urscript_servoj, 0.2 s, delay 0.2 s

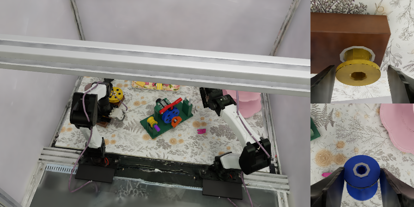R joints 28 61 59 -39 21 -2, 283 -219 231, 79 2 -61, 23 -94 26, 39. L joints 0 86 50 -56 0 102, 233 347 53, -2 2 -100, -98 20 3, 57. Camera -585 -59 1262, 62 8 -78, 13 -99 0
servoj([0.4908, 1.0654, 1.0322, -0.6863, 0.3653, -0.0309]) # right
rq_move(139) # right
servoj([0.0015, 1.4935, 0.8739, -0.9824, 0.0043, 1.7881]) # left
rq_move(87) # left

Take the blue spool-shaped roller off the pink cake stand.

servoj([0.6848, 1.1715, 1.2570, -0.9566, 0.4058, -0.2152]) # right
rq_move(255) # right
servoj([0.1187, 1.4133, 1.0241, -1.1270, 0.1592, 1.7126]) # left
